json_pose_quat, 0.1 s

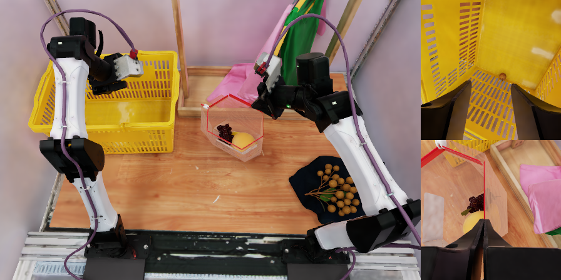R 324 -100 332, 46 74 -49, 87 -50 6, 1. L 435 341 280, 42 -18 -89, -90 -21 -38, 51. Camera -167 0 971, 51 3 -86, 3 -100 -1
{"right": {"position": [0.324, -0.100, 0.332], "rotation": [0.229, -0.738, -0.446, -0.452], "gripper": 0.001}, "left": {"position": [0.435, 0.341, 0.280], "rotation": [0.069, -0.745, 0.626, -0.222], "gripper": 0.051}}

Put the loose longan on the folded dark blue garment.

{"right": {"gripper": 0.000}, "left": {"position": [0.437, 0.376, 0.274], "rotation": [0.118, -0.738, 0.647, -0.153], "gripper": 0.050}}
